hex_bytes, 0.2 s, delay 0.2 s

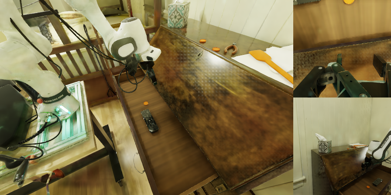R 3 451 575, 24 97 5, -22 0 98, 56. Camera 536, -7 72 69, 100 9 0

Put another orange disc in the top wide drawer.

60282E6CF7FB8117E05C1
